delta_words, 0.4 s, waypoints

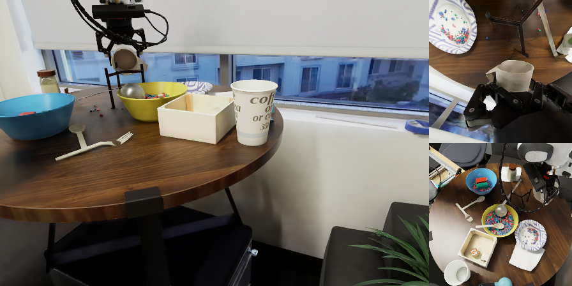R -288 149 936, -2 99 10, -97 1 -25, 80. Camera 245, -1 42 91, 100 2 0

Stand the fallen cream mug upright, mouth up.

R right 4 up 14 away 18 tipnear 10 ccw 10 tipright 14 close 41
